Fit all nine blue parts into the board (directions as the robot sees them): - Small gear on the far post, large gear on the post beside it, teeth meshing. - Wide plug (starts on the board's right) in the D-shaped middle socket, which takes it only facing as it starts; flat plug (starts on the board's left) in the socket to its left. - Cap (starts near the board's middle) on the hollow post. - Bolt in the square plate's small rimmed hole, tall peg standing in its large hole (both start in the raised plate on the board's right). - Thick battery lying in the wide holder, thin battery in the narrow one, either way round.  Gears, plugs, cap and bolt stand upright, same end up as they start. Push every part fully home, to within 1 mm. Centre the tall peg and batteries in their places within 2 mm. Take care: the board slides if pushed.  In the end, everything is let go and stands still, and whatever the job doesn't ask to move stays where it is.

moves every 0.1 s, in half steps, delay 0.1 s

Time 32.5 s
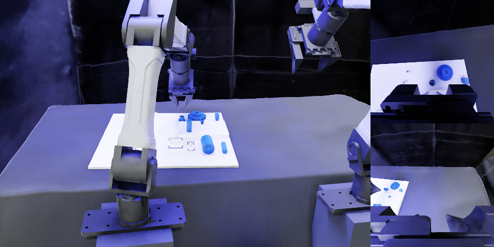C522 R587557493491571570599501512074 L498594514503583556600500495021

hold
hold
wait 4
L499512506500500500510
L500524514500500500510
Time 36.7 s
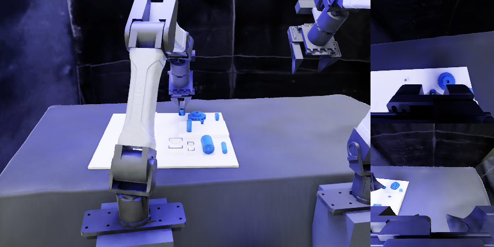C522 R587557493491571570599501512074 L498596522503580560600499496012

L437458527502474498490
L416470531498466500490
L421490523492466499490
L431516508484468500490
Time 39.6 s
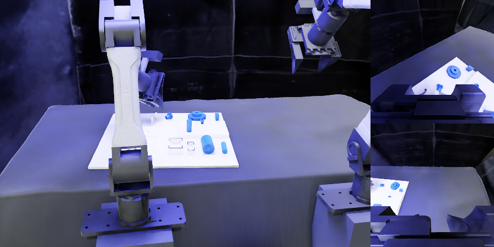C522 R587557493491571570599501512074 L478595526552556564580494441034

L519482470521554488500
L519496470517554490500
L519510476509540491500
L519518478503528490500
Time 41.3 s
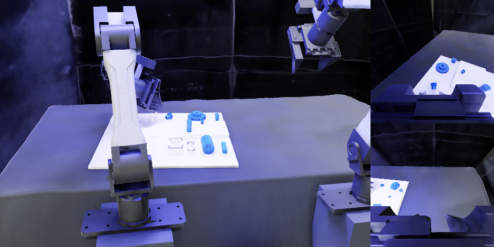C522 R587557493491571570599501512074 L481596523575543550554502416034

L501506492
L501504494
L501504494
L500504496
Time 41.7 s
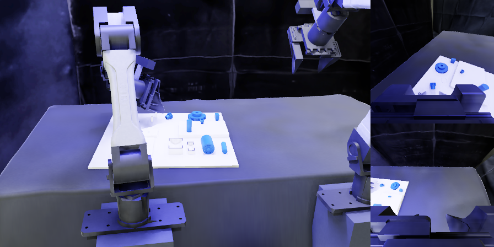C522 R587557493491571570599501512074 L481596522576542549554501416034

L500502496
hold
hold
hold
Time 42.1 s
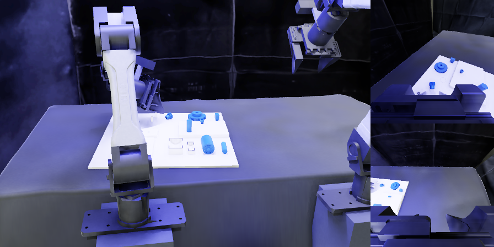C522 R587557493491571570599501512074 L481597521576542549554500416034

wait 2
L511506509
L524512517502496500500
L534518524
L535516530502494502500
L534510536504494504500
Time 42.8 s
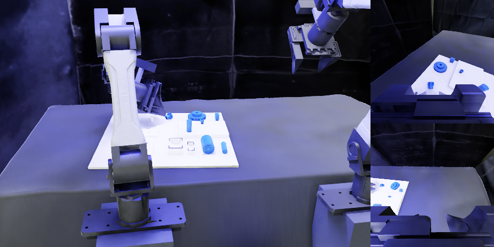C522 R587557493491571570599501512074 L483599521577542548554497416034

L520502534508494505500
L510500535508492505500
L504502535508492505500
L506506533508492505500
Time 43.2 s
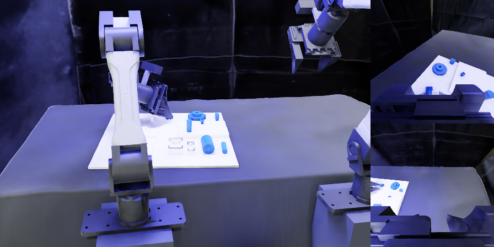C522 R587557493491571570599501512074 L487602523577542548554496416034

L509504529507494507500
L509502529509494507500
L505504525508494505500
L503504525508494505500
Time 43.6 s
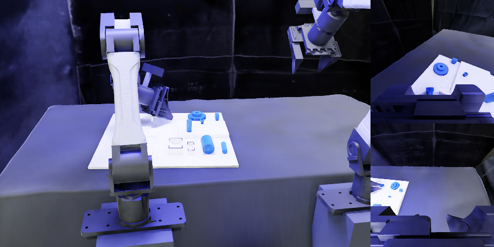C522 R587557493491571570599501512074 L488603524577543548555497416034

L502504520506494505500
L502502518506494505500
L502498518506494505500
L502498518506494505500
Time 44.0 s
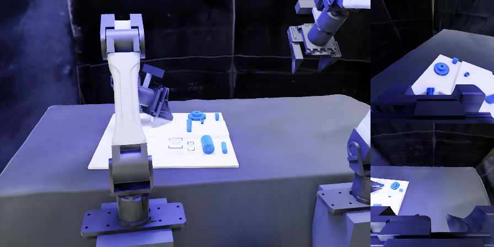C522 R587557493491571570599501512074 L488604524576542549555497416034

L502496518506496505500
L502496516506496505500
L503498512
L501498508
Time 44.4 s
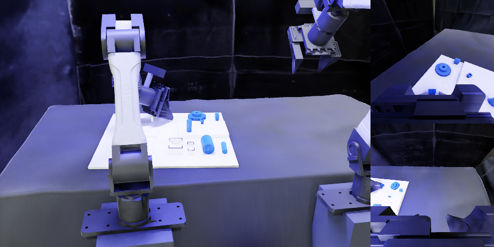C522 R587557493491571570599501512074 L488604526575543551556499417034

L500498504
hold
hold
hold
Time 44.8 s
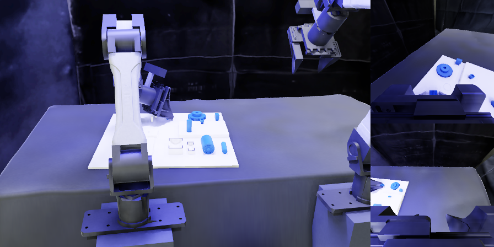C522 R587557493491571570599501512074 L488604527574543552557501418034

L500500498500500500466
L500500498500500500466
L500500498500500500480
L500500498500502500483
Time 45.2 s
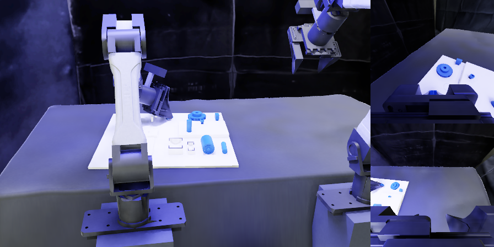C522 R587557493491571570599501512074 L488604527574543552557501418018

L500500498500502500483
L500500498500500500483
L500484502502500500490
L500466504506502501490
L499446506512502501490
L499428508516500502490
L499418510518500502490
L497408510520500502490
L496416498511498505490
L496434483501494508490
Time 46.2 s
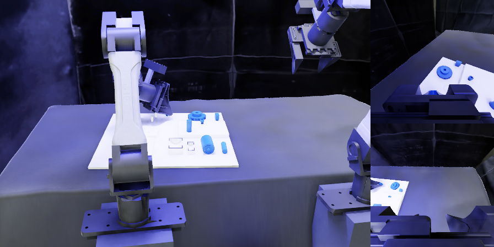C522 R587557493491571570599501512074 L488600527574542553557504418018

L493452459484486514490
L493466437470482517490
L495476423462478520490
L493480417458476519490
